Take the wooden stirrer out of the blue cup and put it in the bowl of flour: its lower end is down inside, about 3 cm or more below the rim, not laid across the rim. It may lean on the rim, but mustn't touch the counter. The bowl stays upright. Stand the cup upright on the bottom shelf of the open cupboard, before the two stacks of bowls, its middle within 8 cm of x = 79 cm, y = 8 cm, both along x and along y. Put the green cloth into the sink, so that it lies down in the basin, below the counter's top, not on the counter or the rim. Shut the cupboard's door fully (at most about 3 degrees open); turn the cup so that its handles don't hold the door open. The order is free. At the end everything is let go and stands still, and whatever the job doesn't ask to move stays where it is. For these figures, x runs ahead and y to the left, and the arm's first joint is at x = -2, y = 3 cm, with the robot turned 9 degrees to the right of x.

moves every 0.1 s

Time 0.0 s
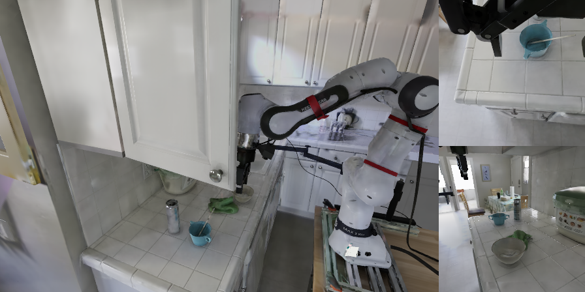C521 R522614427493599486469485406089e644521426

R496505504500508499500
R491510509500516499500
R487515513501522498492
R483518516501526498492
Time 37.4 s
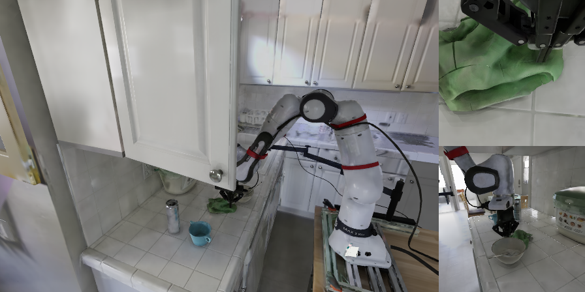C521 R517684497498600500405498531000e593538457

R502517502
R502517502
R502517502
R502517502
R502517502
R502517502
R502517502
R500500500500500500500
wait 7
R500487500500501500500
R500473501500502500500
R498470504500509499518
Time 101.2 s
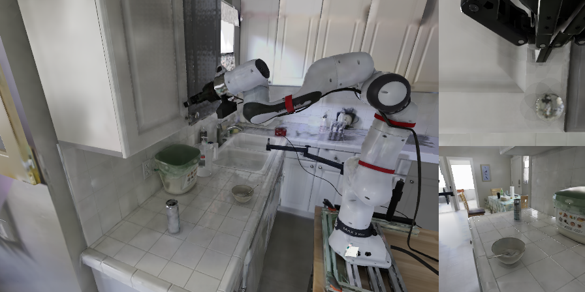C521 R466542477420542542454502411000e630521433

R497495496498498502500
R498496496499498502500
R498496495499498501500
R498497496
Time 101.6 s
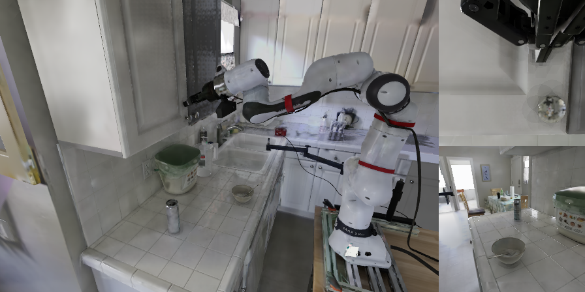C521 R465542477419542542455501411000e630521433

R499498497
hold
hold
hold
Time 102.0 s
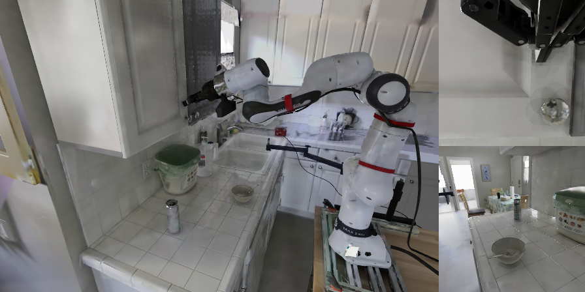C521 R465541476419542541455501410000e630521434

hold
R514502495500500500520
R528503490500500500520
R535504488500500500517
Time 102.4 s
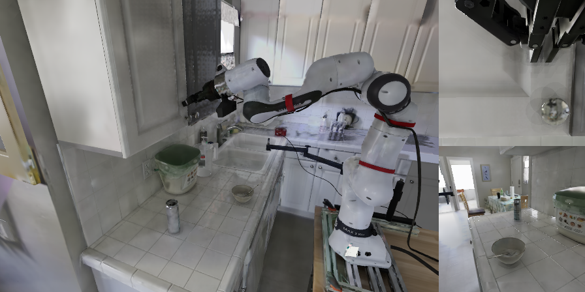C521 R466541476419542540456500410016e631521433

R547506484500500500527
R552507483500500500519
R552509482500501500517
R542509486500501500508
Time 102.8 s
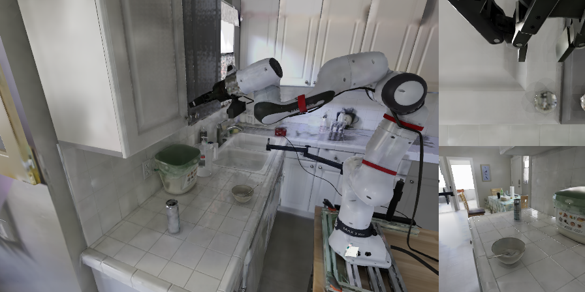C521 R476541472418542539457501410040e641521431

R538509488500501500520
R534509490500502500520
R531509491500502500520
R529508492500502500511
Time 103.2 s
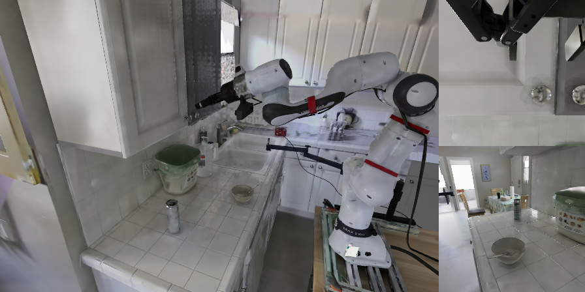C521 R482542469418542539458500409059e647522430

R526508493
R524508494
R523508494
R522507494
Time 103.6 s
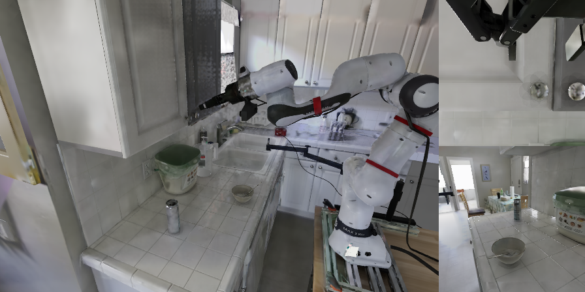C521 R486542467417541538458500409060e651522429

R522507495
R519507496
R516507497
R514507497
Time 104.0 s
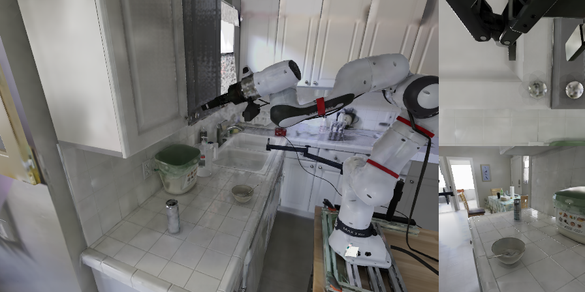C521 R488542467417541538458500409060e653523428

R512506498
R511506498
R510505499
R508503501
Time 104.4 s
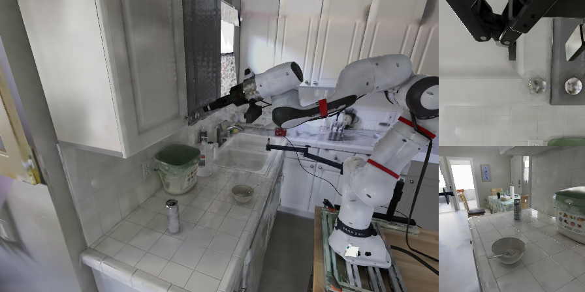C521 R490544465418541539457500410060e655523427

R506501502
R503500502
hold
R498500501
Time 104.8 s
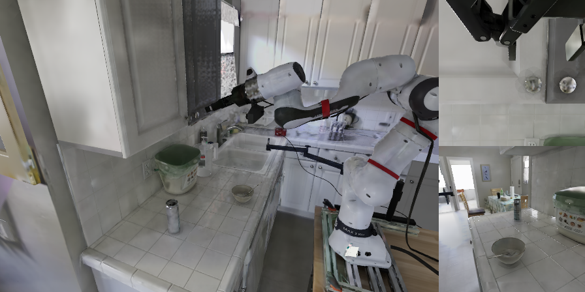C521 R491544466418541540456500410060e657523427

R497500500
R497500500
R497500500
R497500500
R497500500
R497500500
R497500500
R498499500
R498498500
R498498500
R498498500
R498498500
R498498500
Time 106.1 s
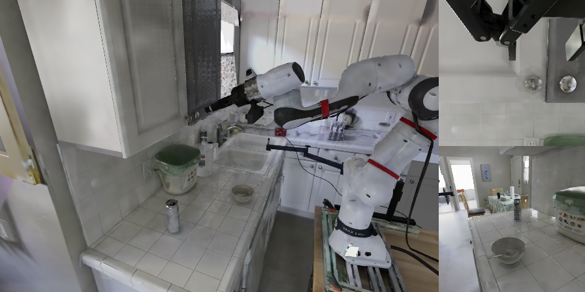C521 R491544466419542540456501410060e656523427

hold
hold
hold
hold
